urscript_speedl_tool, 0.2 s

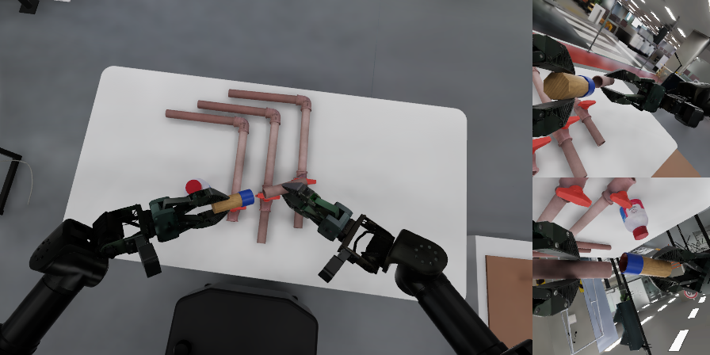R 48 770 135, -80 13 58, 11 -93 35, 25. L -94 747 97, 90 32 29, -4 74 -68, 32. Camera 964, 0 98 21, 100 0 0

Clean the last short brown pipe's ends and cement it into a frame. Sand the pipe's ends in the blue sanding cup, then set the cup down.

speedl(in_tool([0.022, -0.010, 0.062, -0.21, -0.09, 0.47]), a=5) # right
rq_move(255) # right
speedl(in_tool([-0.051, -0.035, -0.089, -0.57, -0.44, -0.04]), a=5) # left
rq_move(255) # left
